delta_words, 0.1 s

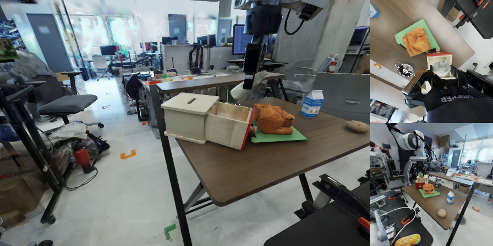R 170 93 403, -4 100 1, -49 -1 -87, 59. Camera 268, -2 45 89, 100 4 0

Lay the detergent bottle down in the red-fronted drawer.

R left 18 down 3 away 4 tipaway 1 ccw 2 tipleft 2 close 40
